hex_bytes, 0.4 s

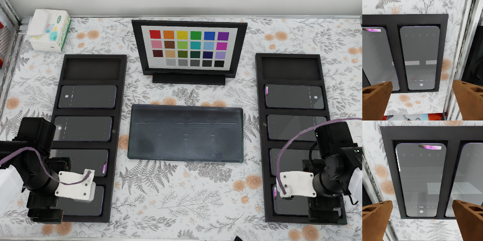R 296 797 171, 0 100 -1, 4 1 100, 88. L -296 770 170, 2 100 -4, -2 -4 -100, 88. Camera 863, -2 91 42, 100 2 0

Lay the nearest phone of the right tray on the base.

8018128777BE80880718D7FE8098027EC7FE8031A1
